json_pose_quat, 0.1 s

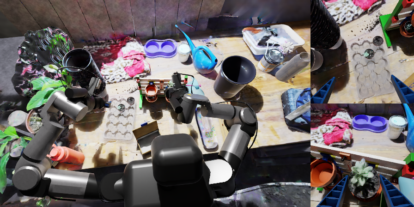R 491 -98 254, 76 11 -64, 14 -99 -1, 55. L 416 289 313, 47 -16 -87, -32 -95 0, 92. Camera 19 30 1137, 39 -2 -92, -9 -100 -2
{"right": {"position": [0.491, -0.098, 0.254], "rotation": [0.033, -0.905, -0.062, -0.420], "gripper": 0.055}, "left": {"position": [0.416, 0.289, 0.313], "rotation": [0.040, 0.953, -0.156, 0.256], "gripper": 0.092}}

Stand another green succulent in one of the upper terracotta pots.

{"right": {"position": [0.496, -0.100, 0.235], "rotation": [0.030, -0.905, -0.060, -0.420], "gripper": 0.014}}
